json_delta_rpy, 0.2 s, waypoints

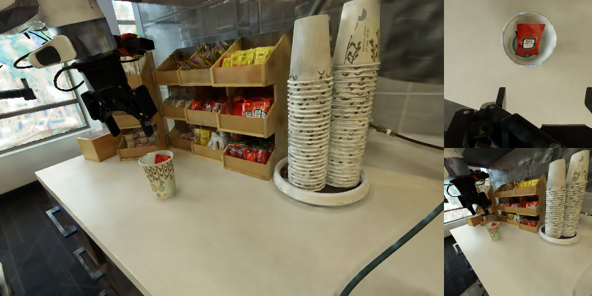R 408 -59 201, 20 8 -98, 37 -93 0, 88. Camera 206 -510 342, 67 63 -39, 65 -75 -11

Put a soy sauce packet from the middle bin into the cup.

{"done": true}
